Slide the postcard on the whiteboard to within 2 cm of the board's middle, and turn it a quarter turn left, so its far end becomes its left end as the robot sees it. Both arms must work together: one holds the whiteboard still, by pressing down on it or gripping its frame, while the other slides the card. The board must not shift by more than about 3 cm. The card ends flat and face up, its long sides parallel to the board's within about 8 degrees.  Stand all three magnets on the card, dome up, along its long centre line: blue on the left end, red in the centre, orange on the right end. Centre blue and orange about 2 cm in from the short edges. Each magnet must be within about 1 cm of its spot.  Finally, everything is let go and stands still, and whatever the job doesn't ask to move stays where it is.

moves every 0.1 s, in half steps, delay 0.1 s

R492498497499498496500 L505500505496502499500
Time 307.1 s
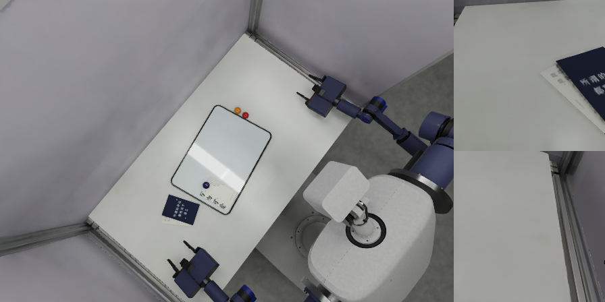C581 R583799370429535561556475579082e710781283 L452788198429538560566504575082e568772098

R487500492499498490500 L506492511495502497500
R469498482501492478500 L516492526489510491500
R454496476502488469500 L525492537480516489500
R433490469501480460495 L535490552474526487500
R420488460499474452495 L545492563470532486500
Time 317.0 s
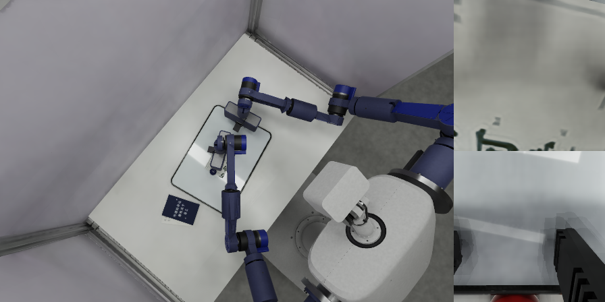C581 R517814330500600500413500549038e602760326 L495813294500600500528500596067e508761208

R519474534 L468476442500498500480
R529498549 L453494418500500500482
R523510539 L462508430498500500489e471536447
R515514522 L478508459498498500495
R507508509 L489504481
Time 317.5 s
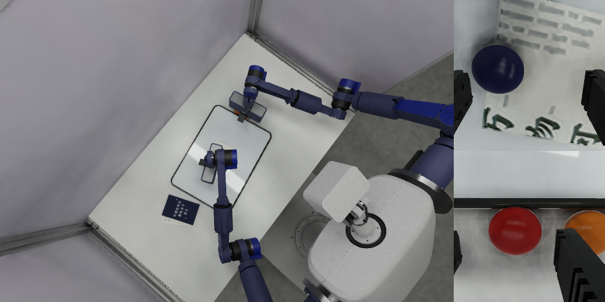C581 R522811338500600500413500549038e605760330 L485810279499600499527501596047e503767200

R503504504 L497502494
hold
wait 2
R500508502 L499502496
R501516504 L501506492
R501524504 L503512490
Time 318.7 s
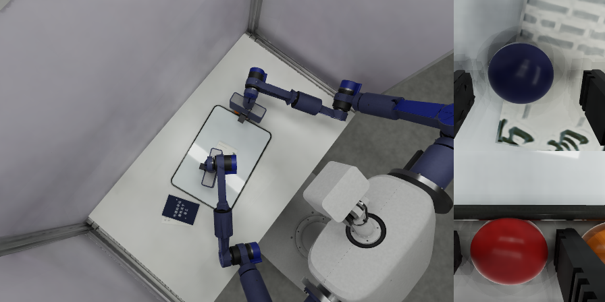C581 R522818339500600500413500550030e607762330 L486815277500600500527500596046e504770196

R500500500500500500491 L500508500500502500474
R500500500500500500493 L500504500500502500474
R500500500500500500493 L500502500500500500486
R500500500500500500493 L500500500500500500493
L500500500500500500493
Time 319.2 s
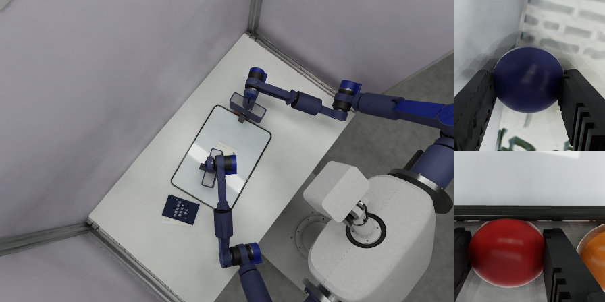C581 R522818339500600500413500550028e607762330 L486816277500600500527500596027e504770196

L500500500500500500493
R500490502 L500486502
R503482504 L502474502
R502468502 L515480510
R500456500 L525490519500500500504
R498450500 L514504510502500500490
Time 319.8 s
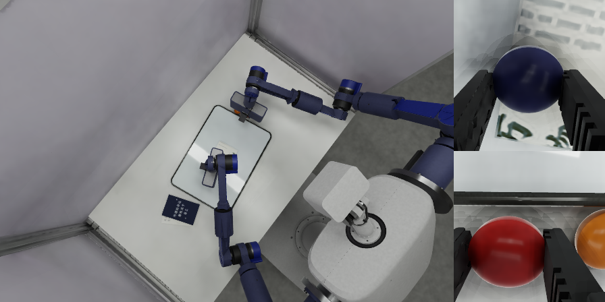C581 R523813340500600500413500549028e606761331 L489813278500600499527501596027e504770197

R498450500 L500518500
R498462498 L498518498500500500514
R497474496 L500512500498500500514
R487488480 L500502500500500500507
R477496463 L500494500
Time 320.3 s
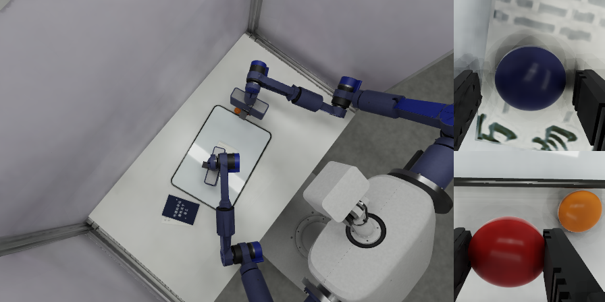C581 R522804338500600500413500549028e603758330 L489816278500600500527500596040e505770198

R465498438 L500476500
R455498421 L500460500
R449498408 L492436485
R447498406 L484416468
R447498404 L465422436
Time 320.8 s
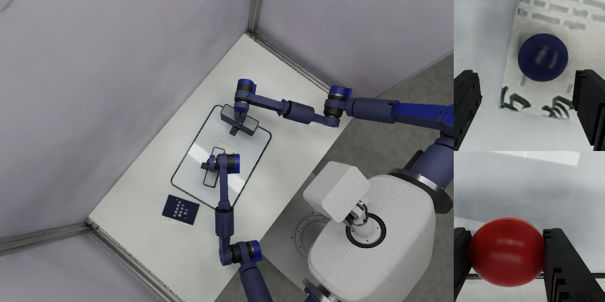C581 R510805318500600500413500549028e594753319 L488803275500600500528500596040e502770196

R445498405 L449436408
R447504406 L443468395
R449512408 L445492390
R458522425 L450502396
R466528440 L453502405
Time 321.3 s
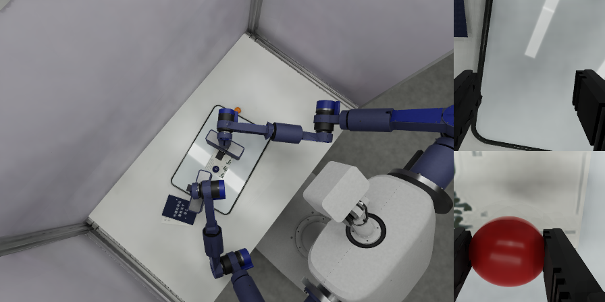C581 R497808294500600500413500549028e584745304 L474794249499600500528500596040e495774185

R481524462 L470500440
R489516479 L484502470e474500469
R495508493 L494500489e477496483
L495500495
hold
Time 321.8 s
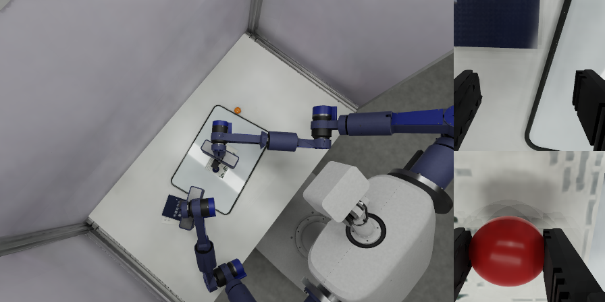C581 R494812290500600501413500549028e581740299 L469795239500600499527501596040e490776175

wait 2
R502506498
R505512495
R503516495
R504520497
R502516500
R500512500
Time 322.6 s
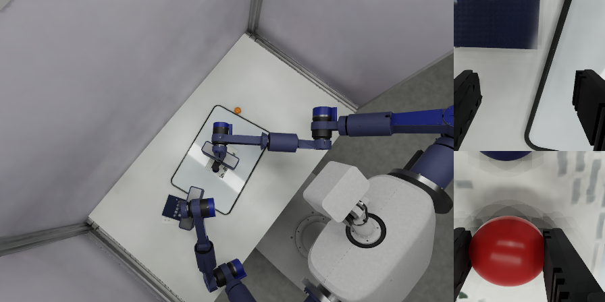C581 R494815289500600500413500549028e581741298 L469795239500600499527501596040e490776175

R500506500500500500514
R500502500500500500513
R500500500500500500507
hold
hold
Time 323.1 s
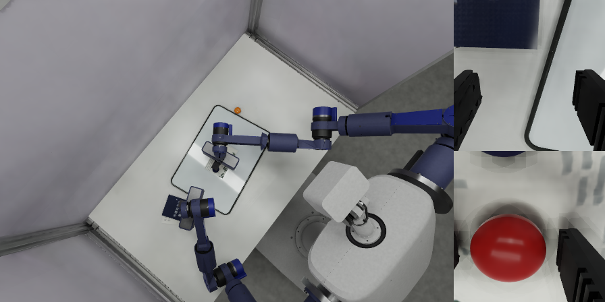C581 R494816289500600500413500549040e581742298 L469795239500600499527501596040e490776175

hold
R500490500
R500480500
R501470504
R503464510
R510476531500500500505
R517488550500500500505
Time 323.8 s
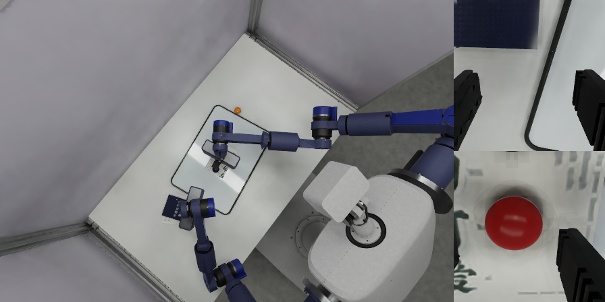C581 R495809292500600500413500550043e582743301 L469795239500600499527501596040e490776175

R524496575
R528500591
R534504600
R534502604
R535502606e533516568
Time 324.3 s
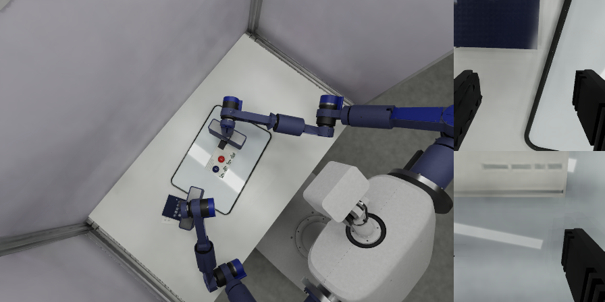C581 R503809315500600501413500549045e589749314 L469795239500600499527501596040e490776175

R534500604
R534504602
R534508600
R527512581
R521514564
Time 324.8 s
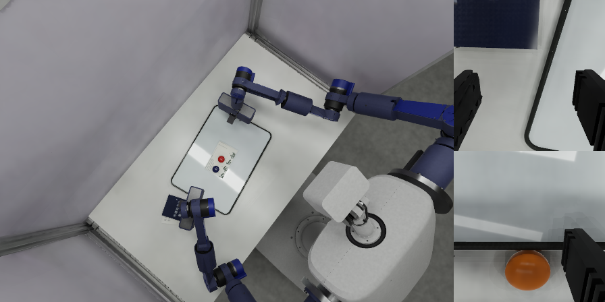C581 R512811341501600500413500550045e596752328 L469795239500600499527501596040e490776175

R511510537
R507508519
R503504508
hold
hold
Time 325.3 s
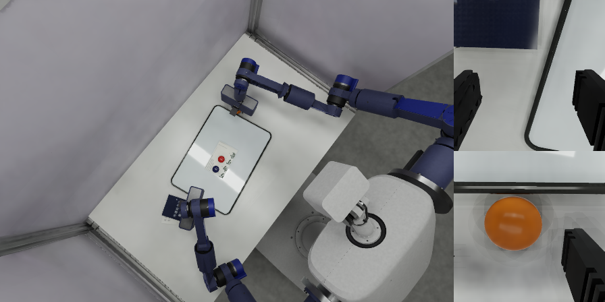C581 R513812345500600500413500550045e598752331 L469795239500600499527501596040e490776175

hold
R498508500
R498516498
R498524498
R498528498
R500524498
R500518500
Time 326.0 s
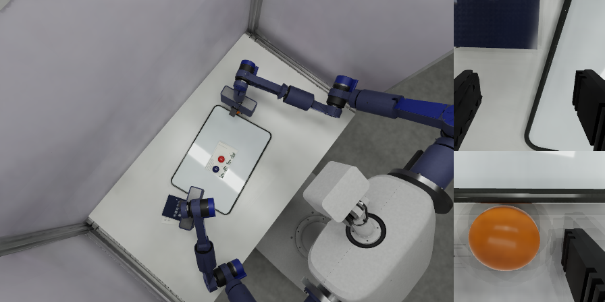C581 R513817346500600500413500550045e598752330 L469795239500600499527501596040e490776175

R500510500500500500475
R500502500500500500475
R500500500500500500486
R500500500500500500493
R500500500500500500493
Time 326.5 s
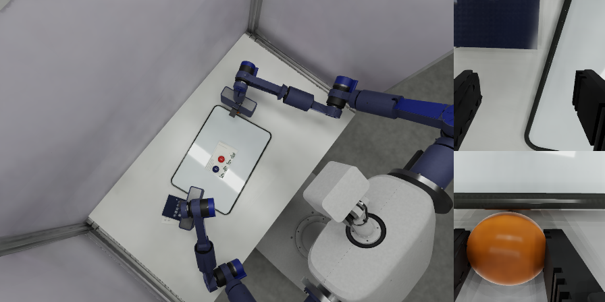C581 R513819346500600500413500550028e598752330 L469795239500600499527501596040e490776175

R500500500500500500493
R500480500
R502458502
R499440494
R496428488
R486448455
R478476426
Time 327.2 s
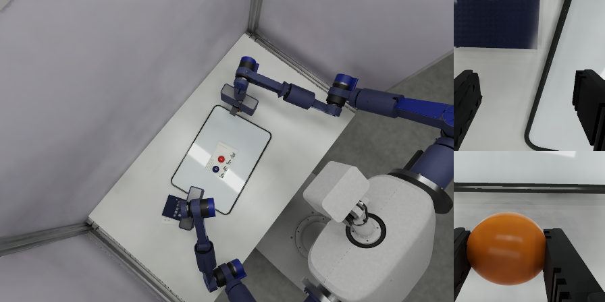C581 R511805342500600501413499550028e596751329 L469795239500600499527501596040e490776175

R472492401
R471498391
R470508385
R470516385
R472524397
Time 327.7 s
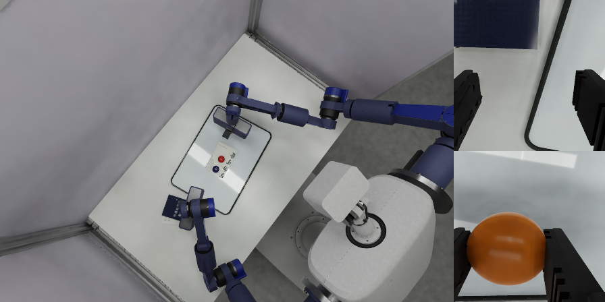C581 R504806314500600500413500550028e590750316 L469795239500600499527500596040e490776175

R476530410
R486526443
R492518469
R496510488
R499502496
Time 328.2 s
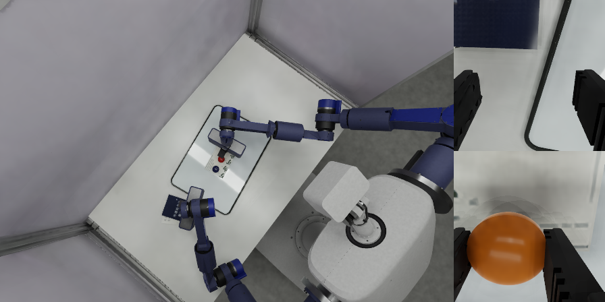C581 R500811301500600501413500549028e587749307 L469795239500600499527500596040e490776175

hold
hold
R504506501
R506512503
R506518501
R504520501
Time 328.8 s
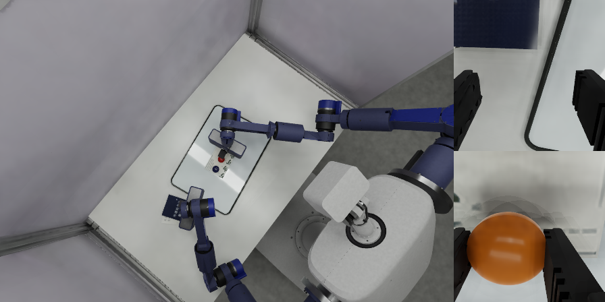C581 R501813301500600500413500549028e587750307 L469795239500600499527500596040e490776175

R502516500
R500512500
R500506500500500500514
R500502500500500500513
R500500500500500500507
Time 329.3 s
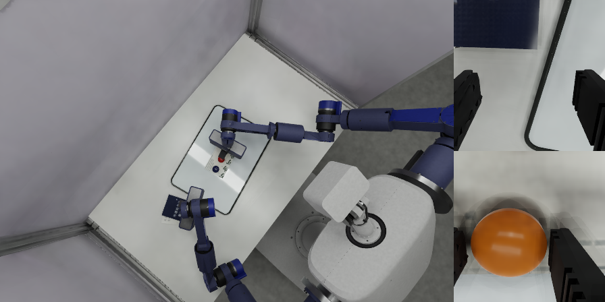C581 R501816301500600500413500549041e588751307 L469795239500600499527500596040e490776175

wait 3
R500498500
R500494500
R500476498
R500460500
R508436517
R521418534
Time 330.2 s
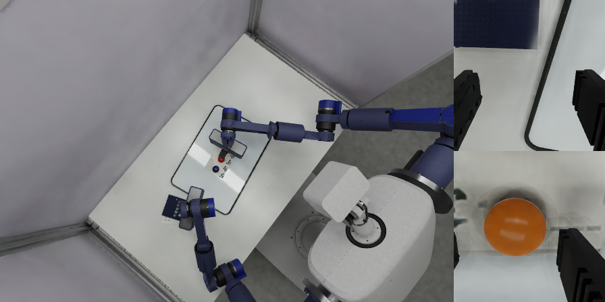C581 R503808301500600500413500549041e589751310 L469795239500600499527500596040e490776175

R542424569
R558436597
R566468612
R568492614
R565500606
